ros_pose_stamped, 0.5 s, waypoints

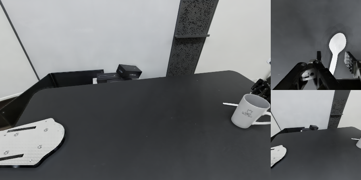R 587 -214 42, 21 17 -96, -86 50 -9, 46. Camera 271 448 463, 76 -21 -61, -25 -97 2
pose: {position: {x: 0.5872, y: -0.2141, z: 0.0422}, orientation: {x: -0.498, y: 0.857, z: 0.024, w: 0.135}}
gripper: {position: 0.0463}

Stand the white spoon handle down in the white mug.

pose: {position: {x: 0.6155, y: -0.1507, z: 0.1262}, orientation: {x: -0.497, y: 0.863, z: -0.059, w: -0.070}}
gripper: {position: 0.0318}
